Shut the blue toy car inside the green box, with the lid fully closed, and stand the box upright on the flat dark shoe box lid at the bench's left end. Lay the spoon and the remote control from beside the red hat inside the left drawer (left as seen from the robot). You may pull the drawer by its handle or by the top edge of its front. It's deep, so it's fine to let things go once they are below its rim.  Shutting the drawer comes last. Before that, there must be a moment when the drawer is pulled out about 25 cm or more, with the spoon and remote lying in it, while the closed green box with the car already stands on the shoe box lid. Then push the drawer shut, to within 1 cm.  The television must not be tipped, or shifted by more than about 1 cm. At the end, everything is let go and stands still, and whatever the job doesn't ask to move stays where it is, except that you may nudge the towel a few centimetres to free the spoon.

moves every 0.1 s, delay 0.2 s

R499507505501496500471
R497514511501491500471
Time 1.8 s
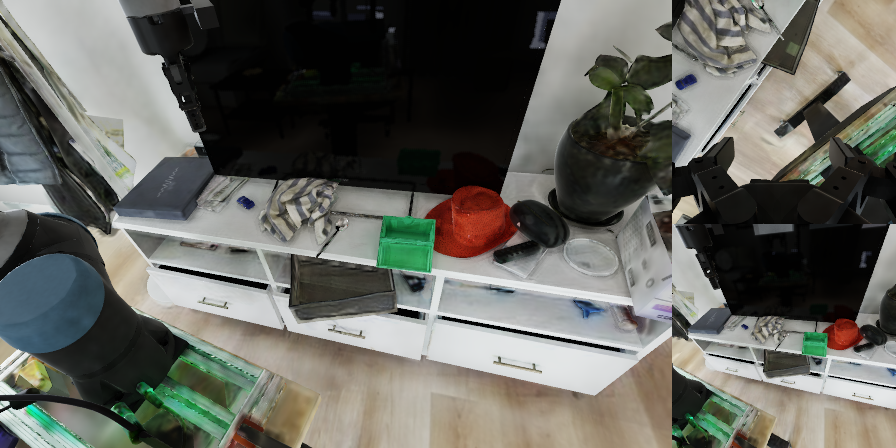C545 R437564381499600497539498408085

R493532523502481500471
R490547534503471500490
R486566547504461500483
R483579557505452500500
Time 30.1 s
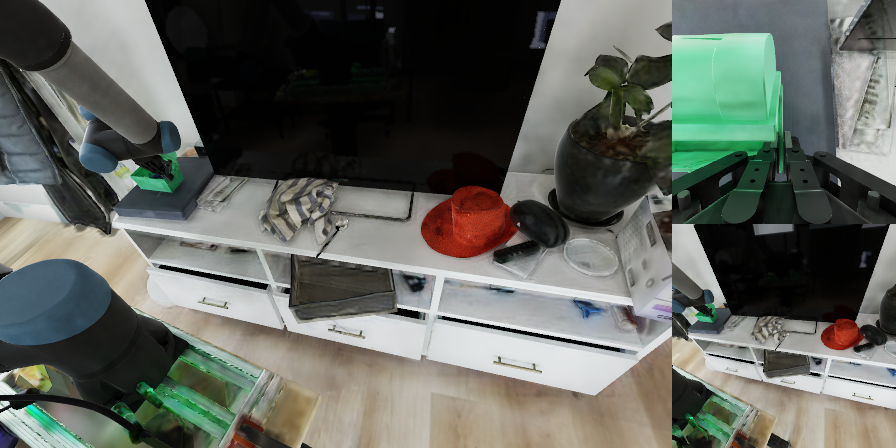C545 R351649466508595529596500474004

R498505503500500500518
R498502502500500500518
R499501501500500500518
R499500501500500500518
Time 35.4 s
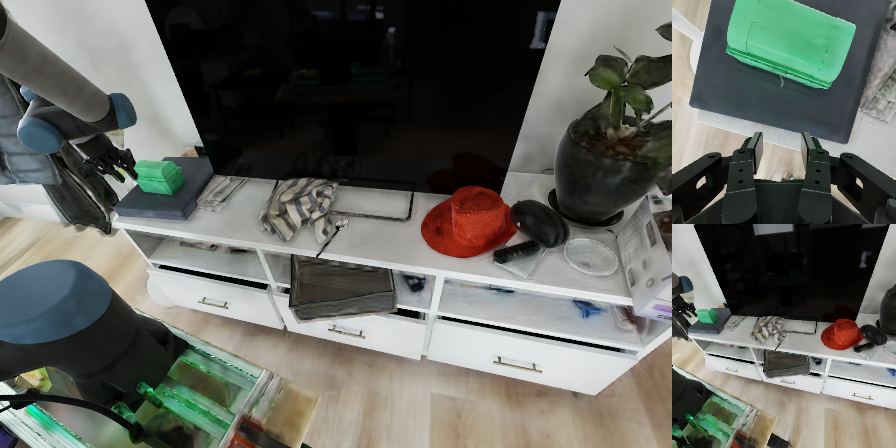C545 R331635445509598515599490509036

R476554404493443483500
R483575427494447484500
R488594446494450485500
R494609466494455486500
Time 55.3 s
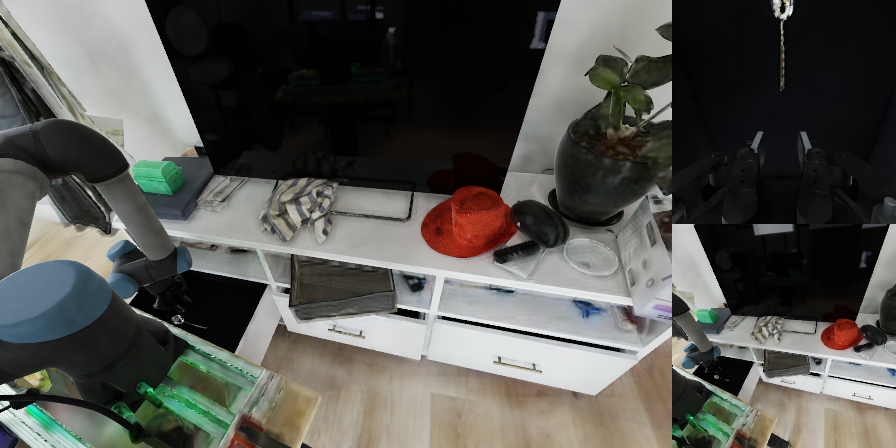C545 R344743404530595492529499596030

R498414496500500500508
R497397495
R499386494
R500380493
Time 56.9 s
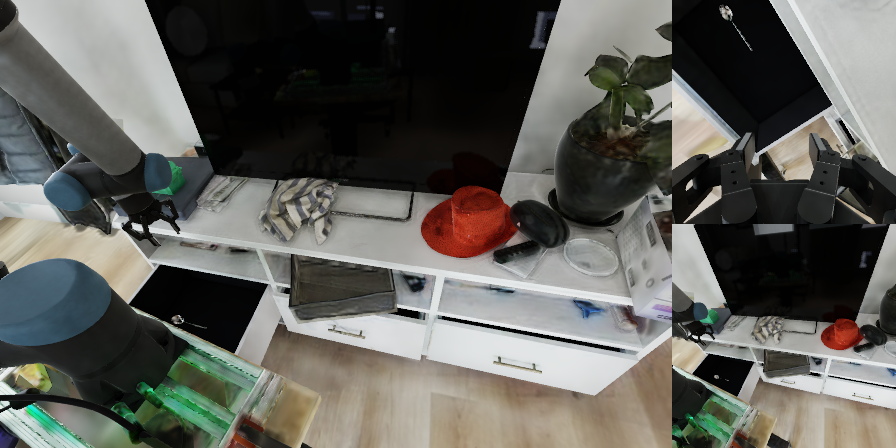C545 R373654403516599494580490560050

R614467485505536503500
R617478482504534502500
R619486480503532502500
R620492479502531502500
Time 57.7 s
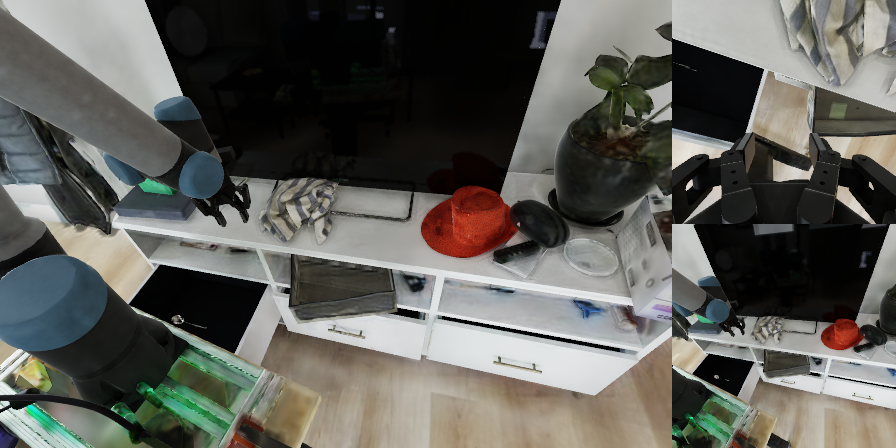C545 R428640397509600496600492502050

R621498479502530502500
R621498479502529502500
R622498479502529502500
R622498479502529502500
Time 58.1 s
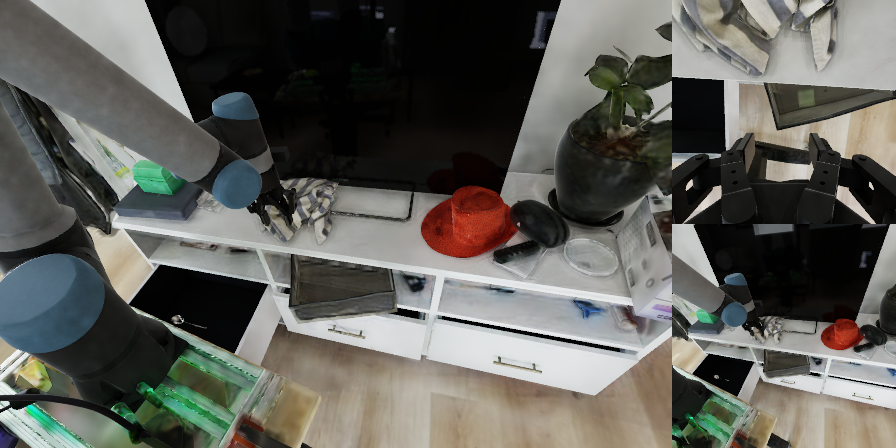C545 R457639392506600496597493477050

R622498479502530502500
R622498479502530502500
R622499480502530502500
R621499480502530501500
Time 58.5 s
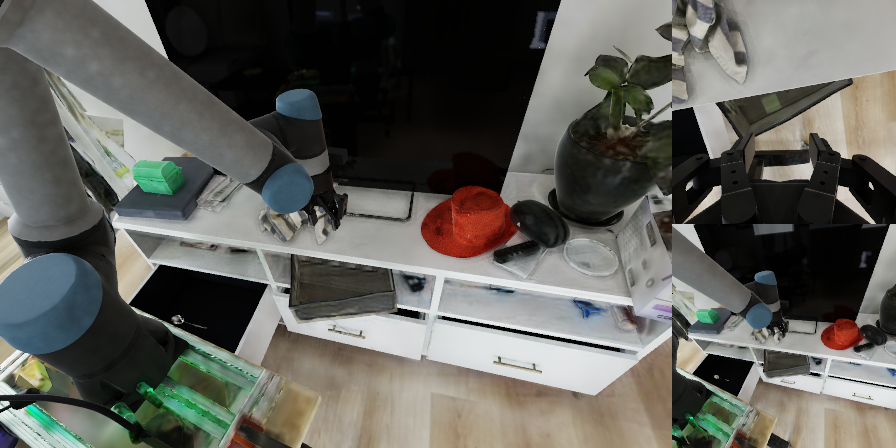C545 R487639387504600496589495454050

R621499480503530501500
R621499480503530502500
R621500482503530502500
R622501483502530502500
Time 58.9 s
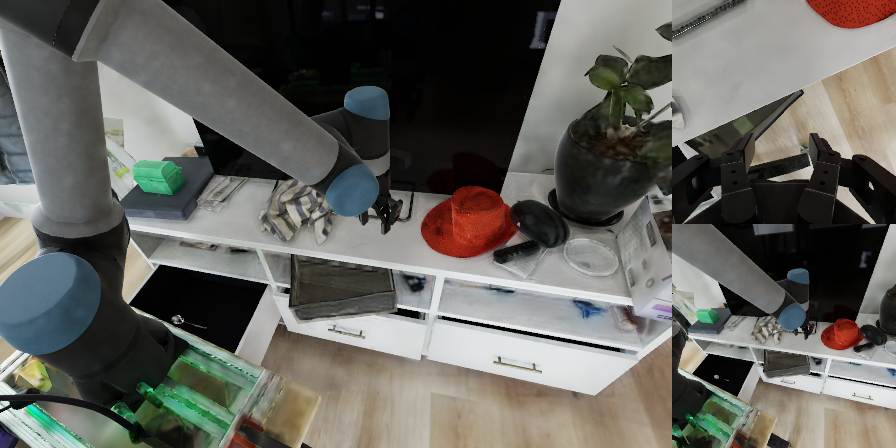C545 R516638383502600497575496434050

R622506488502529502500
R622510492502528502500
R621516498501525501500
R620521503501522501500
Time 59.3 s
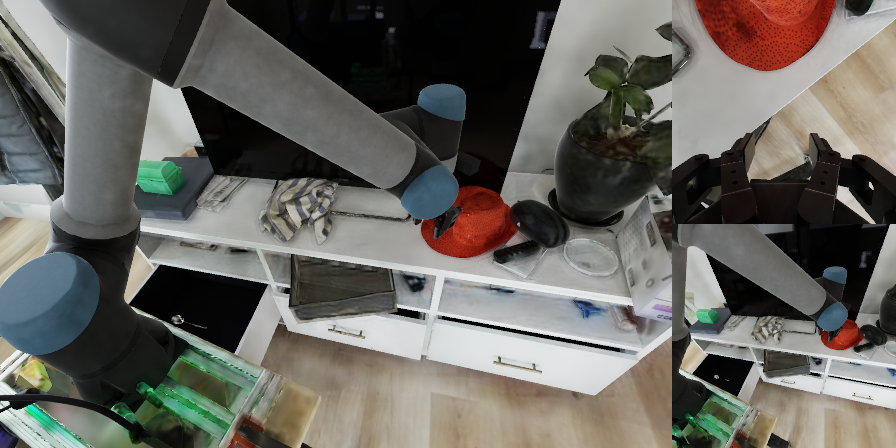C545 R545639379501600499556499417050

R612524508501519501500
R604526511500516501500
R584524511500513501500
R566520510500510501500
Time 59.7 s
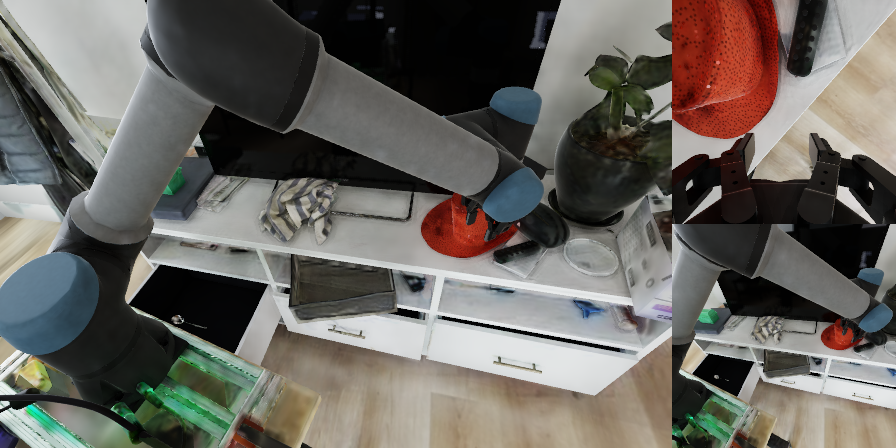C545 R575643379500600500539500408050

R543514507500507501500
R525509505500504500500
R513505503
R505503501
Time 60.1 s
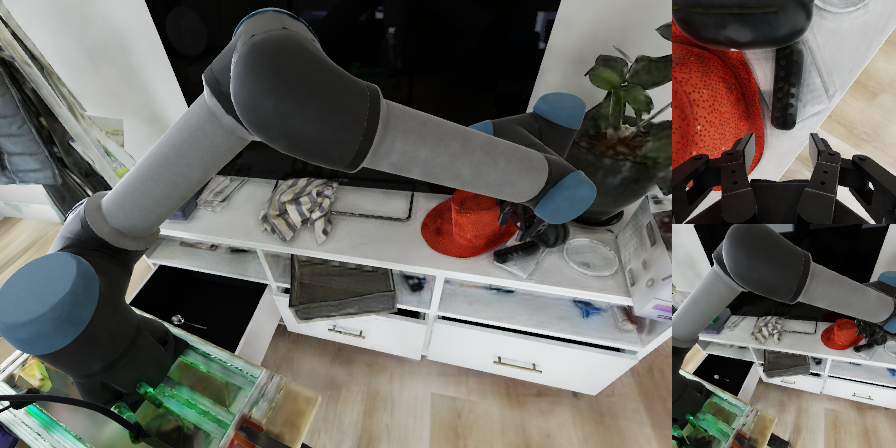C545 R592648381500600500531500405050

R502502501
hold
hold
hold
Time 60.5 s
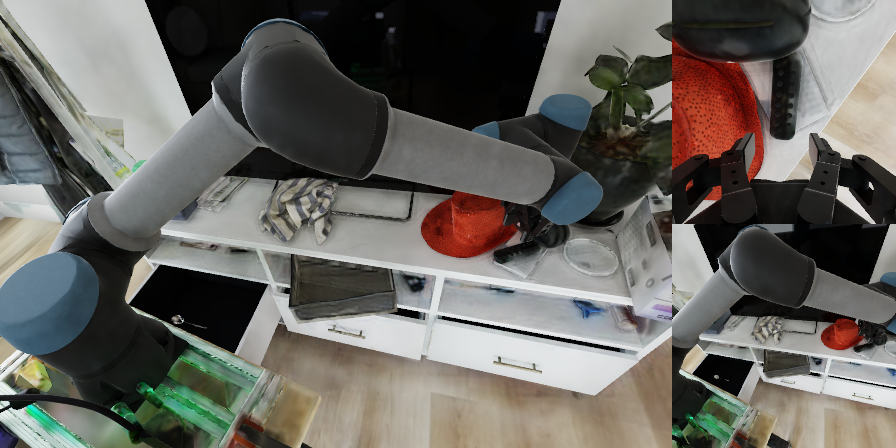C545 R594649382500600500530500404050

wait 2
R499507500500501501500
R500515500
R500530500500504500500
R501544499500506500500
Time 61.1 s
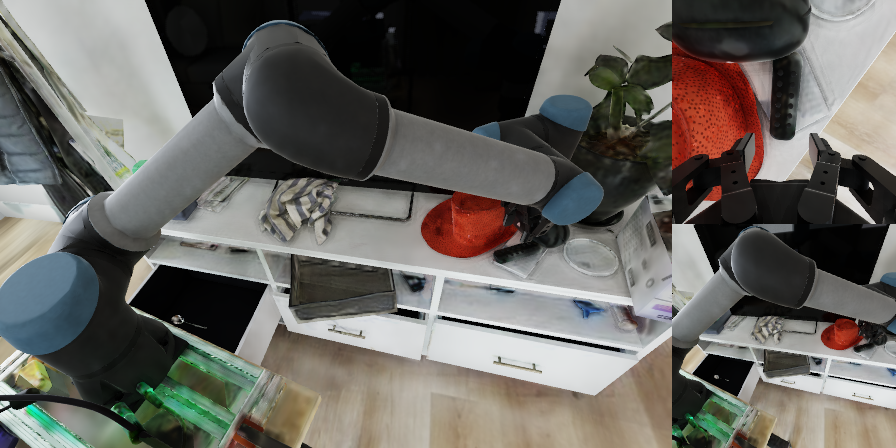C545 R594649381500600500529500404050

R501549500500505500500
R501551499500504500500
R501545499
R501537500
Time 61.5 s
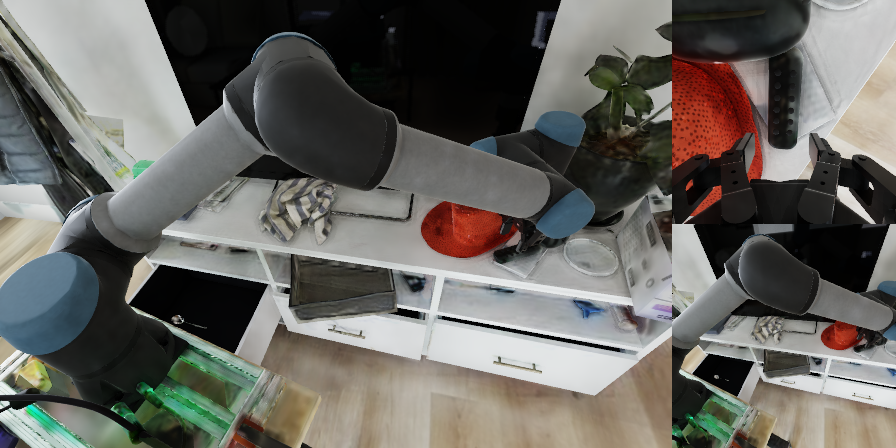C545 R594658381499600500526500403050

R502525500
R502515500
R502508500501501499460
R502503500501501499460
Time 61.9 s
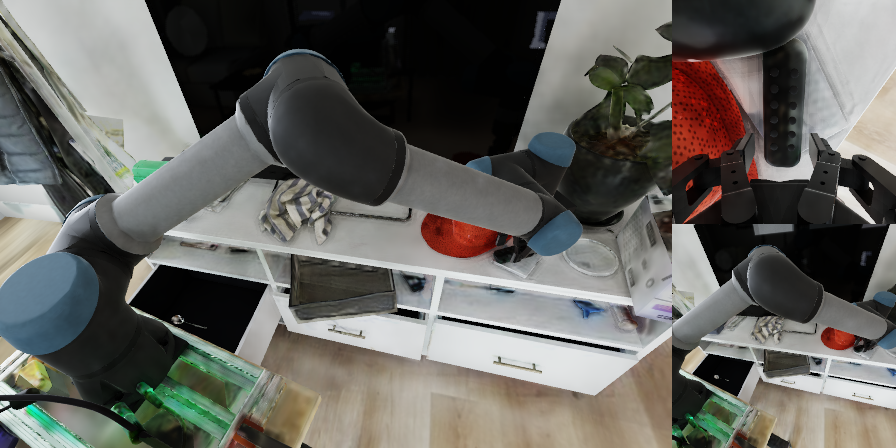C545 R594668381498600500524500403050

R502501500501501499460
hold
R501501499500500499462
R500500499500500499465
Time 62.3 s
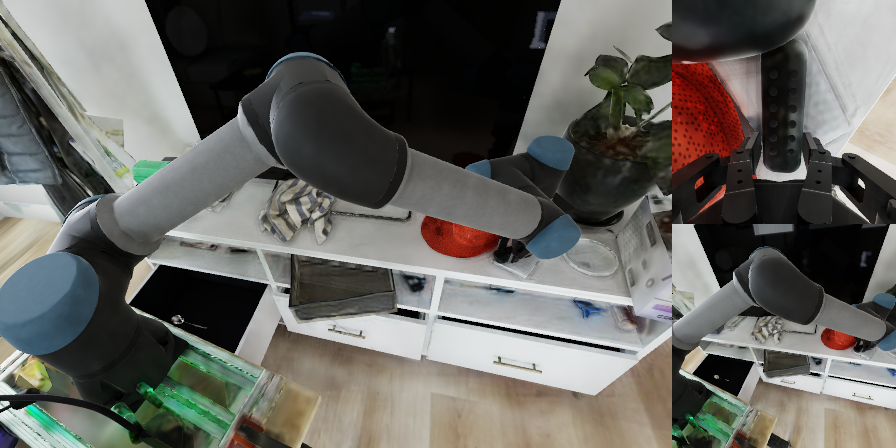C545 R594669382499600500524500403037

R500500499500500499465
R500500499500500500465
hold
hold
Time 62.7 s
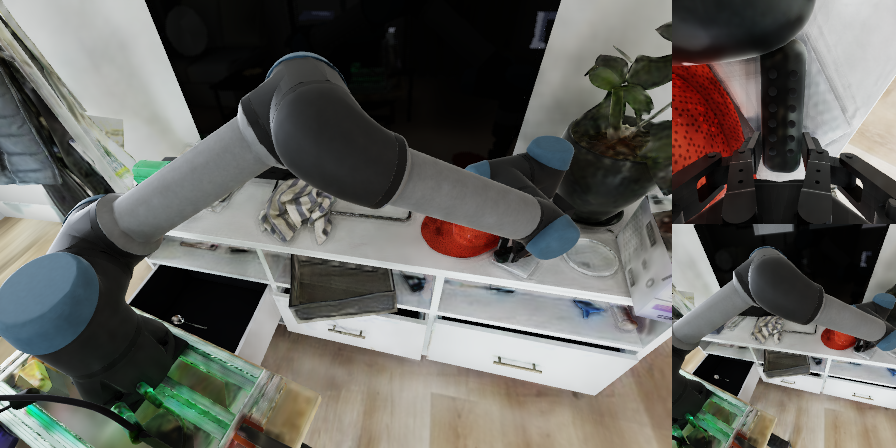C545 R595669382500600500524500403035

R492495497
R485491495
R478476494
R474461493
R469437492
R464418491
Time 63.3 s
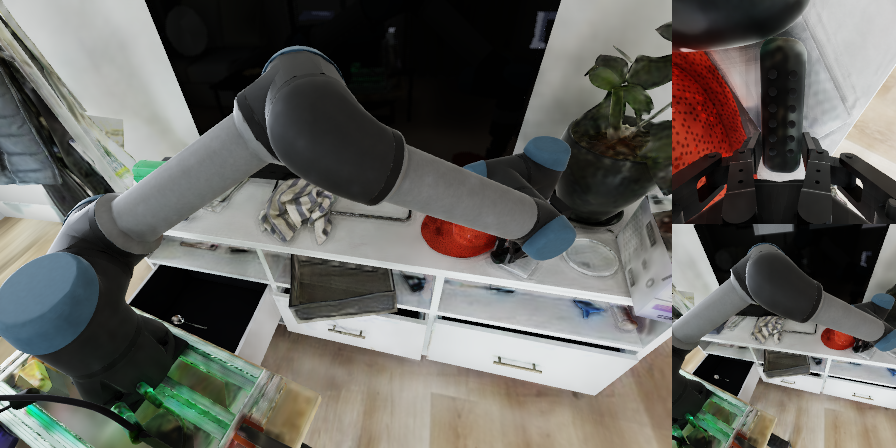C545 R592668381499600500523500403035

R450414495500496499490
R436417499500493499490
R417435507499485498490
R401453515499478498490
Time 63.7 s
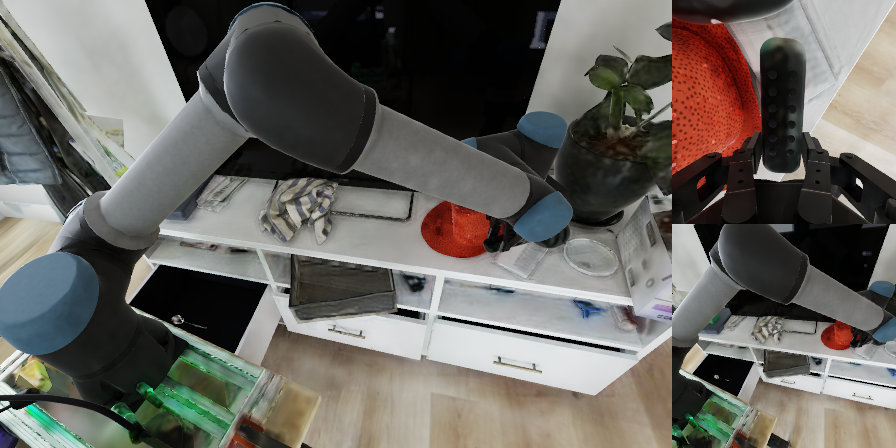C545 R583652379499600500524500403035

R391470521498474498490
R384482525498471497490
R381489527498470497490
R379493528498469497490
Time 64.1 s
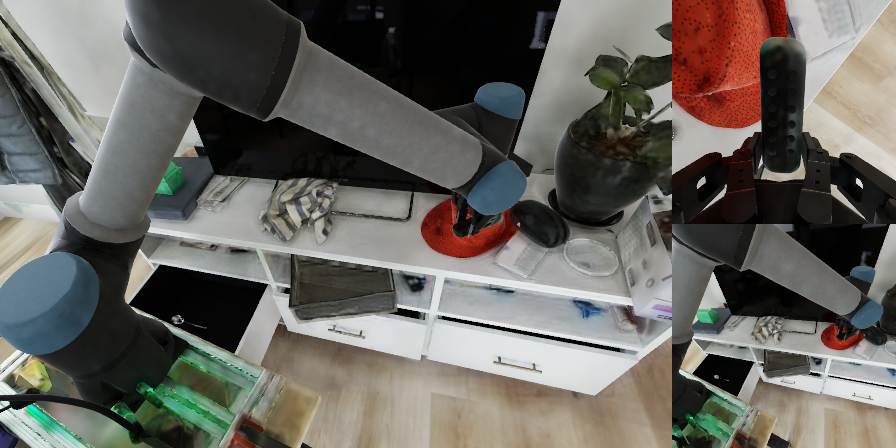C545 R561640382499600499538499408035

R379495528498469497490
R379496528498469497490
R379496528498469498490
R379496528498469498490
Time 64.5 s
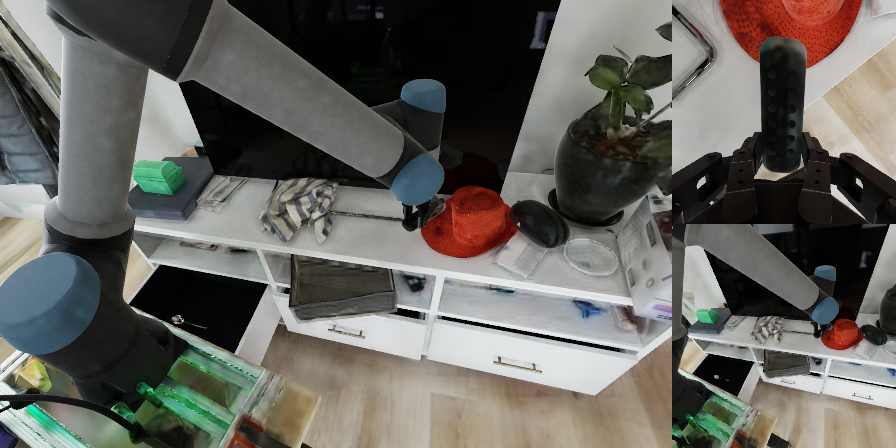C545 R533639388501600498560497420035

R379497528498469498490
R379497528498469497490
R379497527499469497490
R379497527499470497490
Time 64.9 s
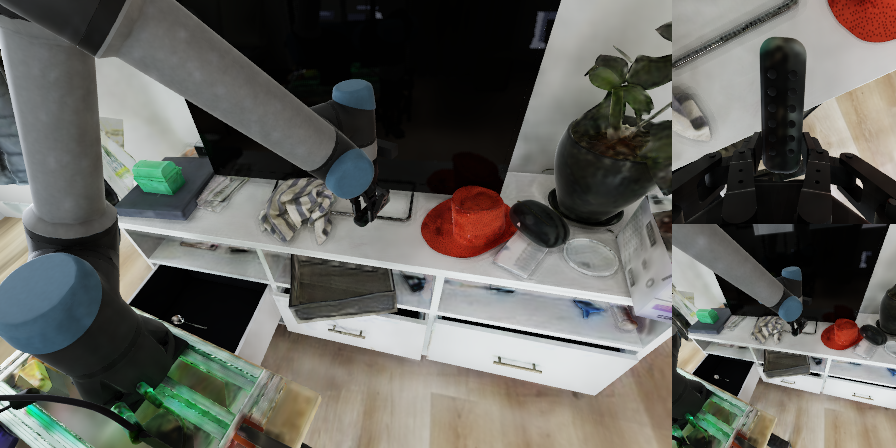C545 R504639396503600496578495438035

R379498527499470497490
R379498527499470498490
R379498527498469498490
R379498527498469498490
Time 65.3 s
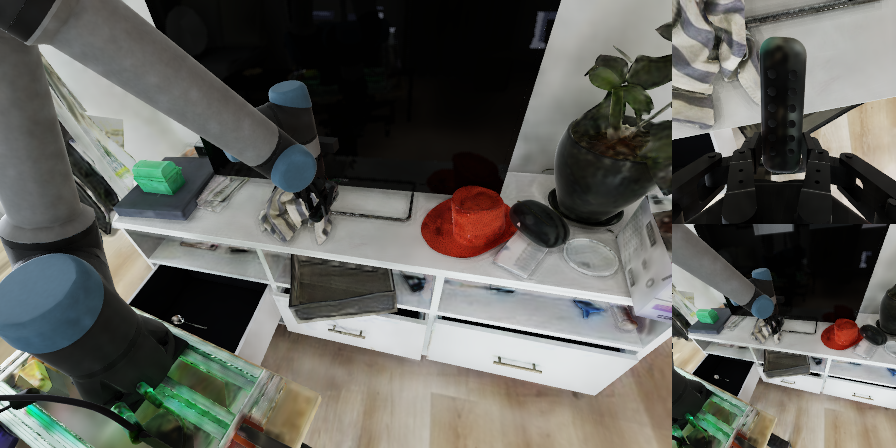C545 R475640403506600496591493459035

R378498524498469497490
R378498521499469497490
R377498514499470498490
R376498508498472498490
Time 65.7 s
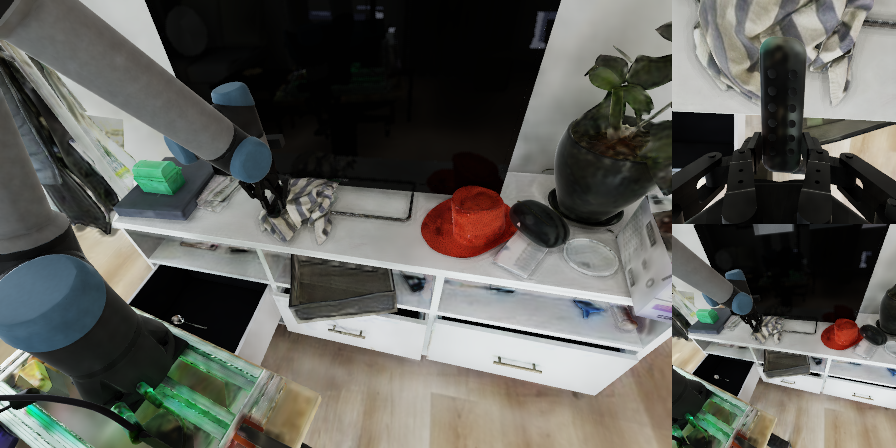C545 R446640409508600496598492484035

R376497501498474498490
R376497495498475498490
R376500489497475498490
R377504485497476498490
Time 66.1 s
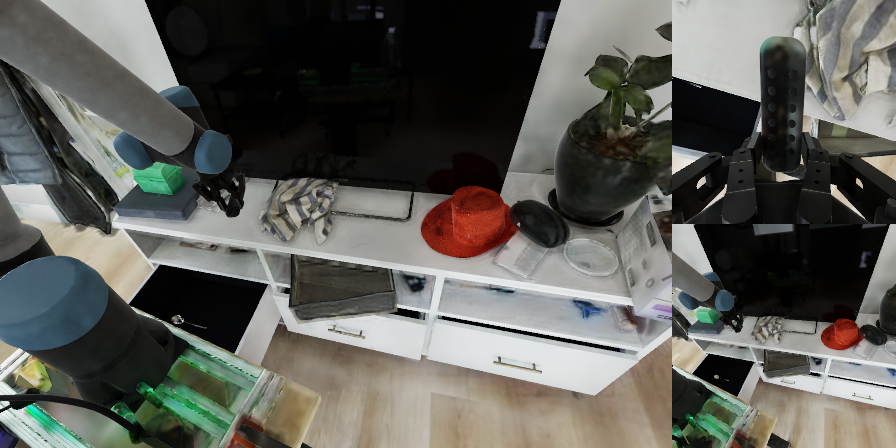C545 R416640413510599497599490507035

R379514484496474498490
R381524483496473498490
R386539484493467496490
R391551486490463494490
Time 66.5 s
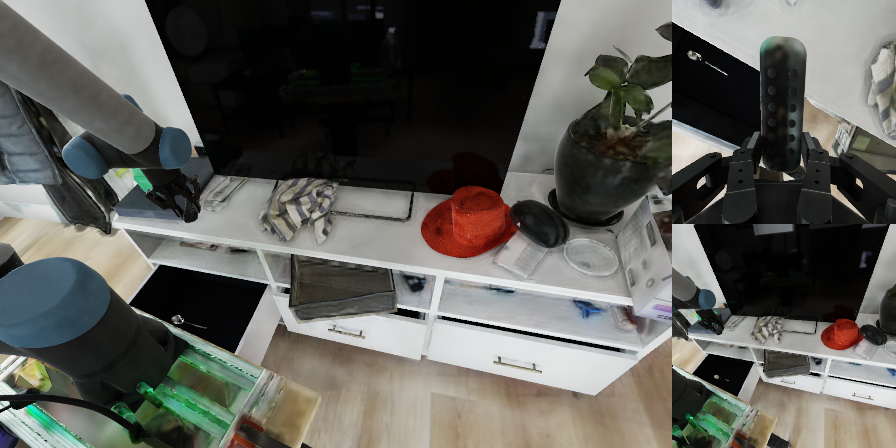C545 R387641410512599496596489528035

R398564488489459492490
R404574490488457491490
R411583492487456491490
R416589493487455491490
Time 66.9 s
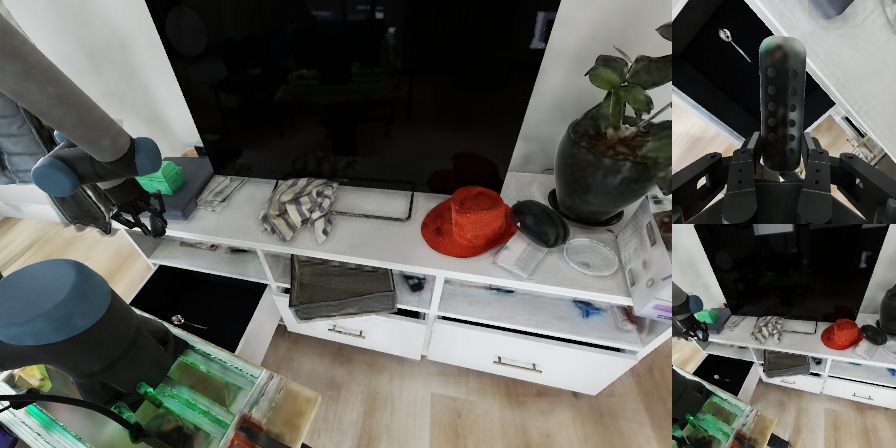C545 R360653407518598493583489554035

R426597494488459492490
R435603495490463493490
R450610496493474495490
R464616497496483497490
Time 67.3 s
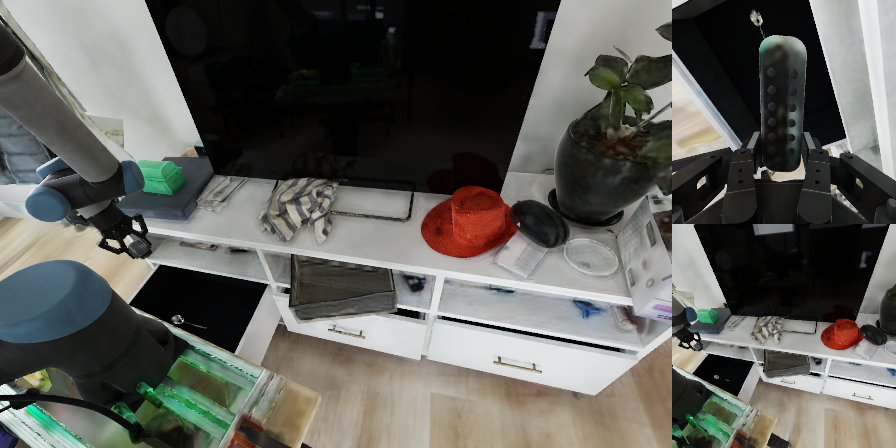C545 R340674406528596490558492581035

R476618494498491498490
R485619492499495499490
R489613483
R490607476
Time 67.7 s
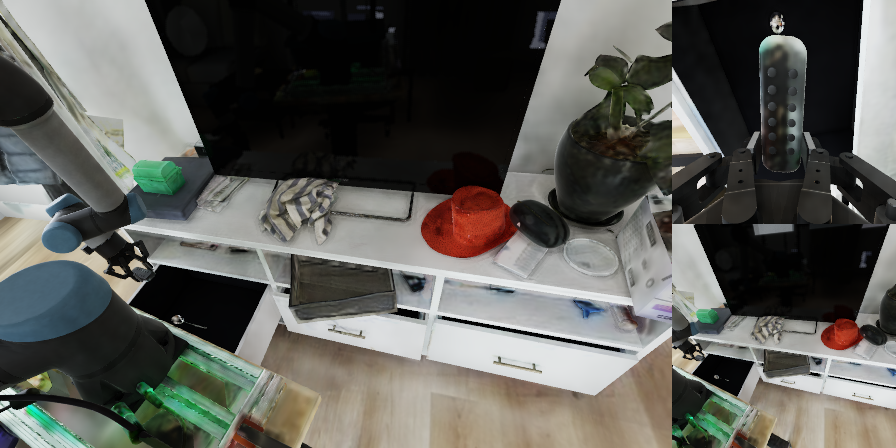C545 R331701405532594491543494590035

R490599469
R489592464
R490576467
R491561471
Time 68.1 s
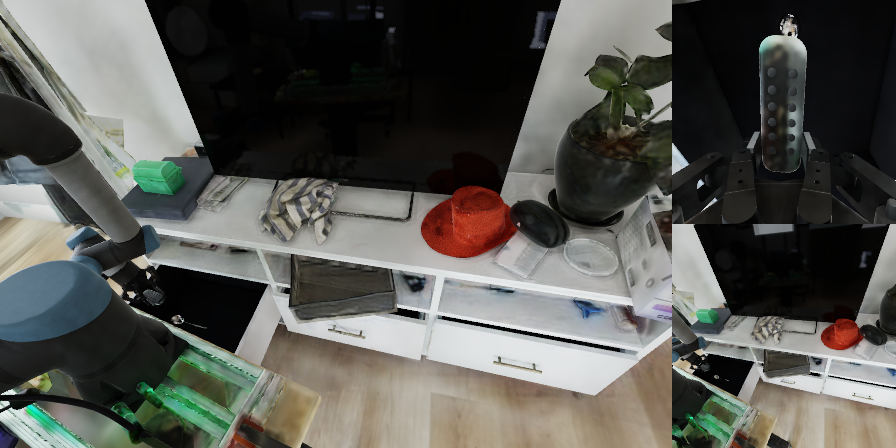C545 R328727400533594491542494591035

R493541480
R495525487
R496513493501500500523
R497506497501500500523
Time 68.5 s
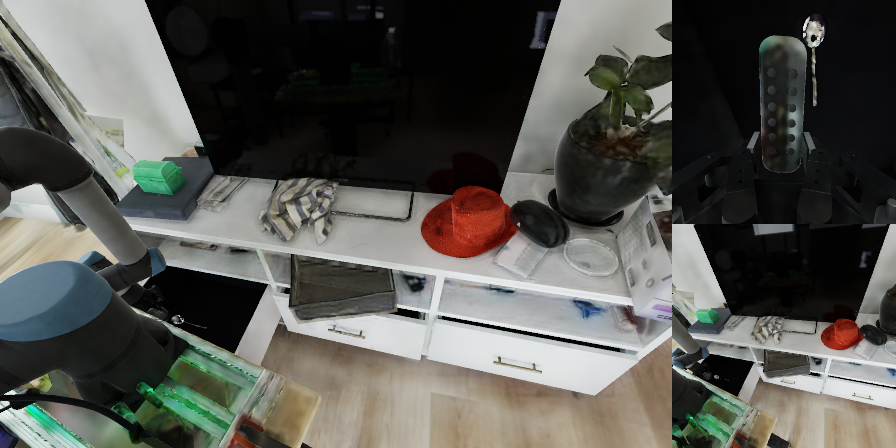C545 R327743393533594491541494591035

R498502499501500500523
R498501500500500500523
R498500501500500500520
R499500501500500500506
